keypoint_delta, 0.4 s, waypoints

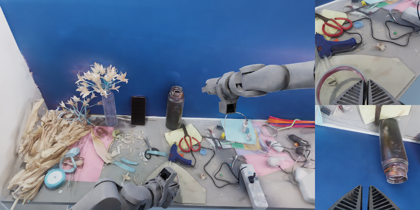R 228 550 725, -14 65 74, -98 1 -20, 10. L 103 809 421, 48 71 52, 73 1 -68, 5. Camera 876, 2 66 75, 100 -3 0

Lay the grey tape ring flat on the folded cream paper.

R500500500496500499505500501 L526516497501501499509501494
